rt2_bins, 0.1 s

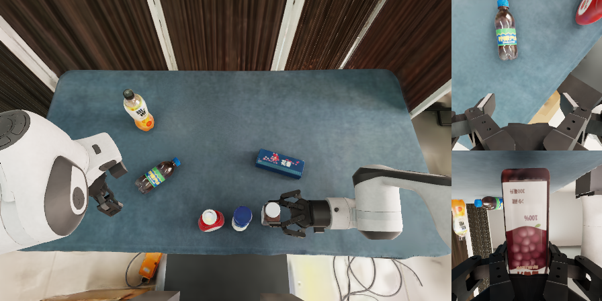R 333 -161 110, 0 100 -9, -100 0 4, 45. L 360 259 251, 0 0 -100, -81 -58 0, 85. Camera 213 -26 863, 39 0 -92, 1 -100 0

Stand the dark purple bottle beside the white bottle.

0 128 128 125 128 128 128 239 128 128 128 128 128 128 1
